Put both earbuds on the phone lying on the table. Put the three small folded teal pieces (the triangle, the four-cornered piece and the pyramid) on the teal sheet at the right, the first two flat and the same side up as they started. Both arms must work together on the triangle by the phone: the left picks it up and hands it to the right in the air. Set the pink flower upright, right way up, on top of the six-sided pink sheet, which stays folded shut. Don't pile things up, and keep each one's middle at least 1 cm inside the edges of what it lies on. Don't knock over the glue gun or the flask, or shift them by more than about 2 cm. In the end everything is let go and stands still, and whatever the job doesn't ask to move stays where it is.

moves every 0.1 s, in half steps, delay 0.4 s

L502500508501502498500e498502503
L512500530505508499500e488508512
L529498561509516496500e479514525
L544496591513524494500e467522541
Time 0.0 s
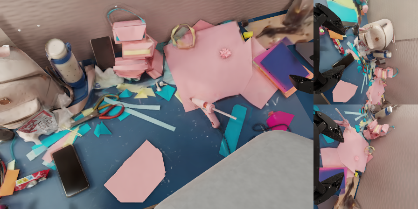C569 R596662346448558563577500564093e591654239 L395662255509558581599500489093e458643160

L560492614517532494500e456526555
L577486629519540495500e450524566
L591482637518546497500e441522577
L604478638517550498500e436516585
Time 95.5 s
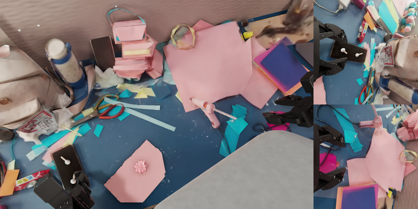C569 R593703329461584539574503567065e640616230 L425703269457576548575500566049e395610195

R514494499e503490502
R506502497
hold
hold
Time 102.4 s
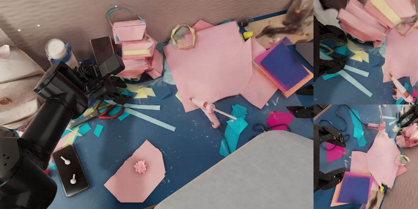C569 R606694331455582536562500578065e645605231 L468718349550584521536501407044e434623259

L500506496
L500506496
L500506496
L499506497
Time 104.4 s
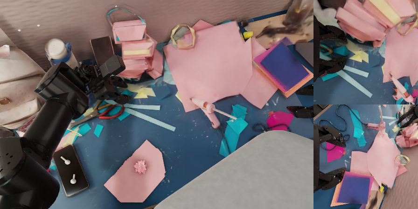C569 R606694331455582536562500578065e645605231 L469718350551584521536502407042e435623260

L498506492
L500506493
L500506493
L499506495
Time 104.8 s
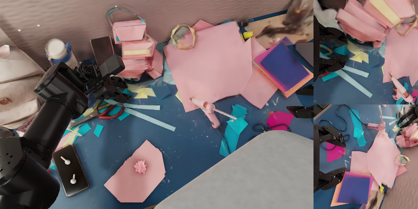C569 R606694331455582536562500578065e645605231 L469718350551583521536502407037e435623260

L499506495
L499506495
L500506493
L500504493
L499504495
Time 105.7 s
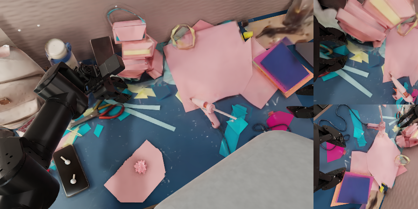C569 R606694331455582536562500578065e645605231 L469718350551583521536501407037e435623260

L496500495499496502504
L494494499499494502500
L493496496
L494498499
L497500501
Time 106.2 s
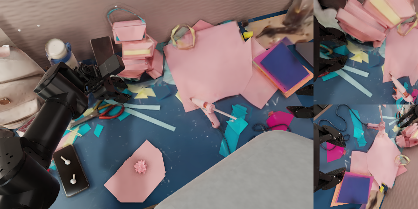C569 R606694331455582536562500578065e645605231 L469718350551583521536501407037e435623260

L497502501
L497504501
L497506501
L497506501
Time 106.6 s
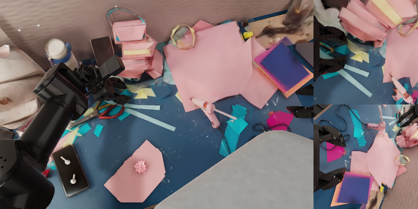C569 R606694331455582536562500578065e645605231 L468718349550584521538501407040e433623258

L497506498
L498504496
L498504496499498502495
L498504496497498501494
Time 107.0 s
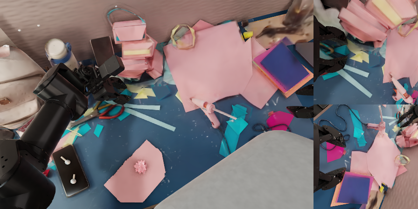C569 R606694331455582536562500578065e645605231 L468718349550584522538501407040e433623258

L498504496498500499495
L499504495
L499506495
L499506495
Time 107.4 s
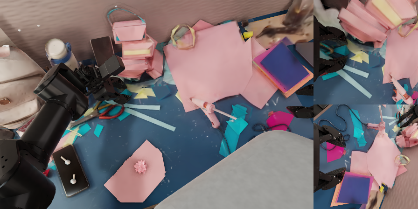C569 R606694331455582536562500578065e645605231 L468718349550584522538502408039e433623258

L499506495
L499506495
L499504495
L499504495
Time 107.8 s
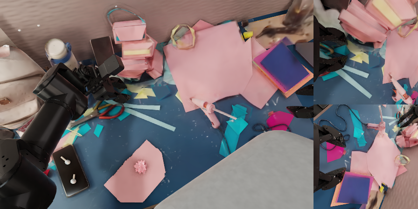C569 R606694331455582536562500578065e645605231 L468718350551583522538501408036e433623259

L499504495
L499506495
L499506495
L499506495
L499504495
L499504495
L499506495
L499506495
L499506495
L499506495
L498504496
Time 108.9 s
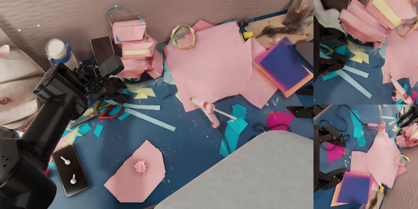C569 R606694331455582536562500578065e645605231 L468718350551583522538501408036e433623259

L499502497
L503500499
L504498500
L509498501
L511498502
L513496501
L513496501
L513496501
L512494503
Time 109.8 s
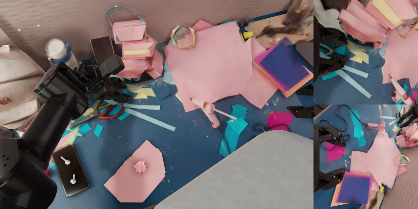C569 R606694331455582536562500578065e645605231 L468718350550584522539501408036e434623259

L514492504
L514488504
L513482501
L512476500
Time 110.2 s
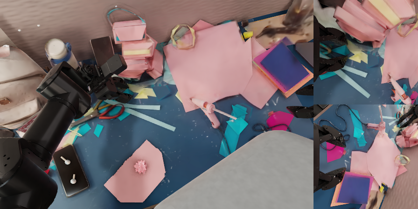C569 R606694331455582536562500578065e645605231 L470718350550584521539501408036e434623259

L510470499
L513466498
L507472504
L507470504
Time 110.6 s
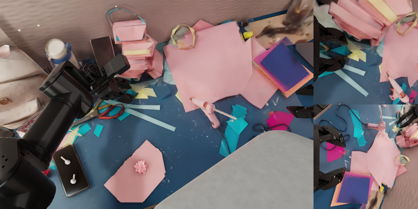C569 R606694331455582536562500578065e645605231 L472717349550584521538500408036e433623258

L506466501
L509458501
L505468503
L503480506
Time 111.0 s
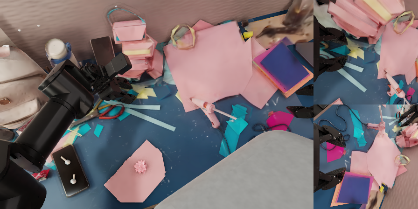C569 R606694331455582536562500578065e645605231 L474713347550584520538500408036e429622257

L502488508
L501490510
L501490510
L501492505
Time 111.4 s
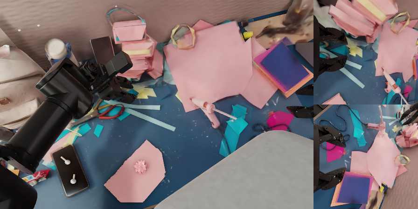C569 R606694331455582536562500578065e645605231 L475709346550584520538500408036e425621255

L502494504
hold
hold
hold
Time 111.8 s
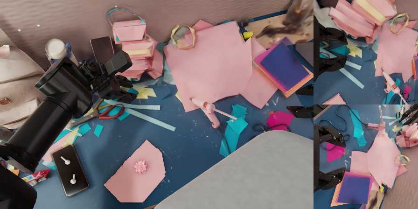C569 R606694331455582536562500578065e645605231 L475708346550584521538500408036e425620255

hold
L505498496500498500500
L511498490500496500500
L521496484498494499500
L524496479499494497500
L525494482499494497500
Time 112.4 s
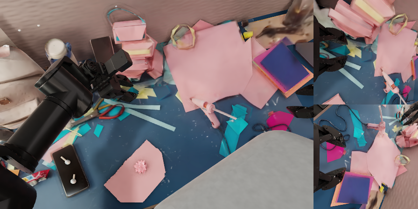C569 R606694331455582536562500578065e645605231 L475708347550584522539501408036e425620255

L521498480499494497500
L525496482499494497500
L524496479499494497500
L526494480499494497500
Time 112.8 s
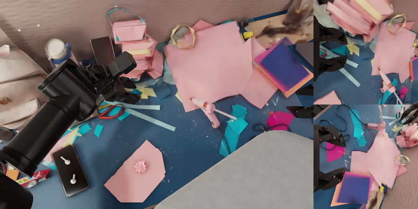C569 R606694331455582536562500578065e645605231 L478707344550584524543500410036e423621253

L518496485
L518496485499496497500
L519496483499494497500
L525498477498494496500
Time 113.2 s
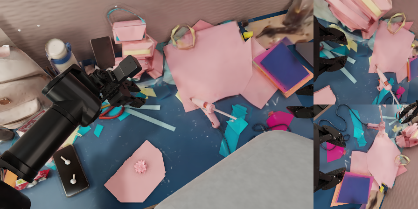C569 R606694331455582536562500578065e645605231 L483706341550583526547499412036e422623251

L524496479499492497500
L524496479499492497500
L519496483
L519496483499496497500
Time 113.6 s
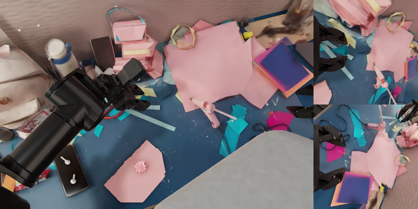C569 R606694331455582536562500578065e645605231 L487705338550582527551497414036e421624249

L519496483499494497500
L525498477499494497500
L524498479499492497500
L527496478499492497500
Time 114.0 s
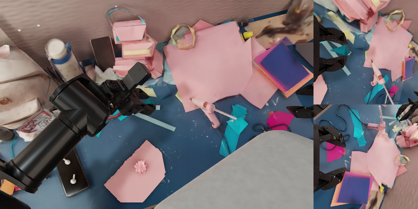C569 R606694331455582536562500578065e645605231 L491704334550582529555496416036e421627246

L521496484
L524496484499496497500
L522496483498494496500
L527496478498494496500
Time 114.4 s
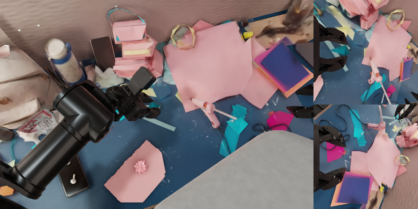C569 R606694331455582536562500578065e645605231 L495704330549581531559495420036e422629244

L526496480499494497500
L528496480500494496500
L521498484499494497500
L521498484499494497500
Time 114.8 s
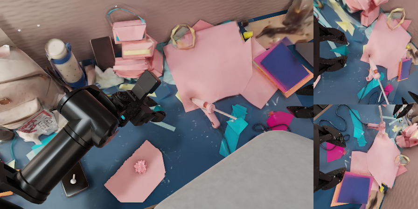C569 R606694331455582536562500578065e645605231 L498703327549581533563493422036e423632242

L526496483499494497500
L529498478498494496500
L528496480500494496500
L526496480499494497500
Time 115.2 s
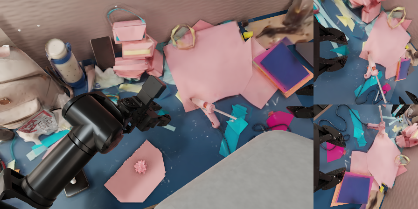C569 R606694331455582536562500578065e645605231 L502702324549580535566492425036e425635239

L522498483499496497500
L523496485499494497500
L524498484499494497500
L530498481499494495500
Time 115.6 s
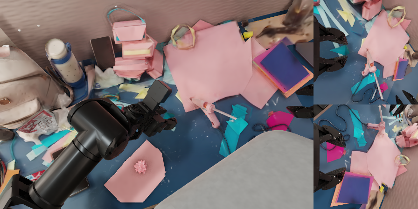C569 R606694331455582536562500578065e645605231 L507702320548579537570491429036e428639236

L527498481498492496500
L528498480499492497500
L523496485e508508491
L522500483498496496500e507506492
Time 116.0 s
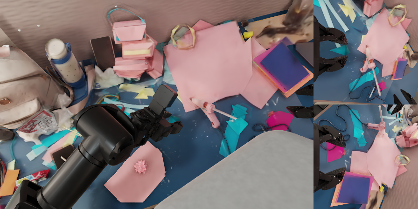C569 R606694331455582536562500578065e645605231 L511701318548579539572489432036e431642234

L520502486499494497500
L529500482499494497500
L530500481499494497500
L531498483498492496500
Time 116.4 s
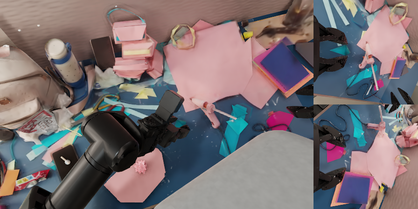C569 R606694331455582536562500578065e645605231 L516701314547578540575487435036e435646231

L523500485498494496500
L524498486499496497500e503502495
L523500488499494497500e503502495
L525504485499494497500
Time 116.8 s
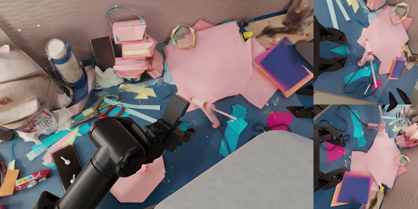C569 R606694331455582536562500578065e645605231 L520701311546578542578486439036e438648228

L529506482499494497500
L532502482498494496500
L526500487499494497500
L525500489499494497500e508504498
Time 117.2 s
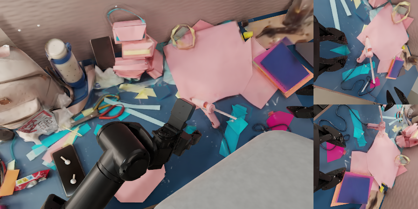C569 R606694331455582536562500578065e645605231 L525701309546577544581484443036e441650226

L527502490499494497500e508502498
L528508488498494499500
L530506488499494497500
L534506485498494496500
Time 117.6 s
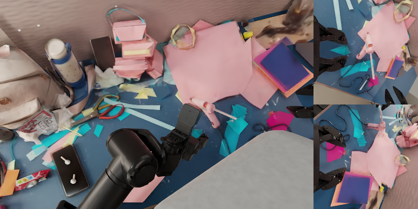C569 R606694331455582536562500578065e645605231 L530702307545577546583482447036e446652223

L523504488
L526504492499494497500e506500501
L526506495499492497500e505500503
L529510489498496499500
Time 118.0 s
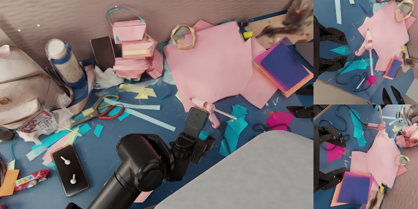C569 R606694331455582536562500578065e645605231 L535702305544576547585481451036e449653222

L533506491498494499500
L533506491499494497500
L526506492499496497500e508500502
L524508495499494497500e505498508
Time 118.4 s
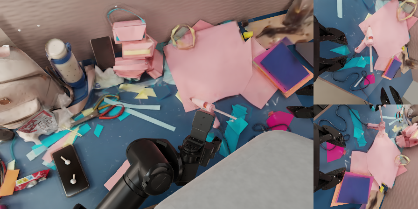C569 R606694331455582536562500578065e645605231 L540703304543576549587479456036e451654222

L526508499498494499500
L531508495498494499500
L532506498499494497500
L528508496498496496500e511498509
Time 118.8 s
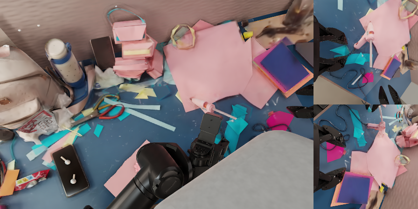C569 R606694331455582536562500578065e645605231 L545704303542575551589478460036e455655221

L524508498499496497500e505496515
L513504501
L514504496500498500500
L515504502498496499500
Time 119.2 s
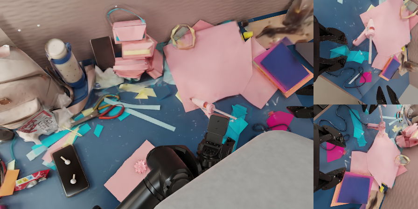C569 R606694331455582536562500578065e645605231 L550705303541575552590476464036e459655222

L519506499498496499500e505496515
L518504501e501494519
L513504501500498500500
L512504503
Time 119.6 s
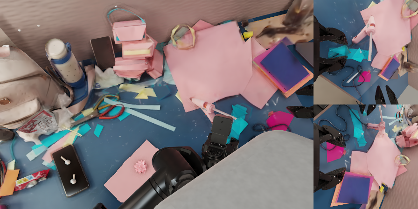C569 R606694331455582536562500578065e645605231 L553706304540575553591475467036e460654223

L512504500500498500500
L512504500500498500500e498496515
L513504498498498499500e494494518
L504504500
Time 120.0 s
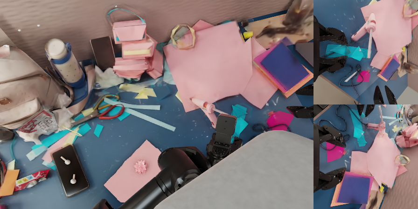C569 R606694331455582536562500578065e645605231 L556707304539575553592474469036e461654226

L504502500500498500500
L507500500
L508502498e497496512
L507504500e495494516
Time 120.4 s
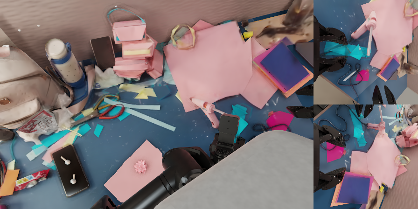C569 R606694331455582536562500578065e645605231 L558708305539575553592474471036e462653228

L505504503502498501500
L506504501
L511502497
L508502498498498499500e499494513
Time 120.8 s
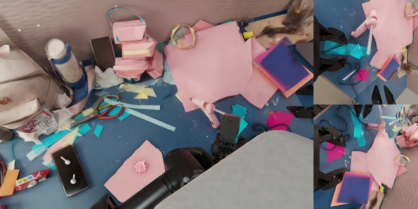C569 R606694331455582536562500578065e645605231 L559708305538575554592473472036e462653229

L509502501e495494516
L505504503
L504504500
L505500499
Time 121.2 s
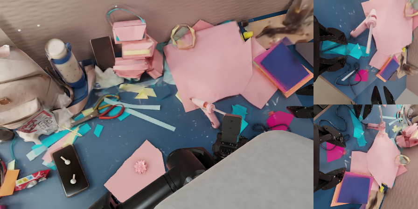C569 R606694331455582536562500578065e645605231 L561708305538575554592473473036e463653230

hold
hold
hold
hold
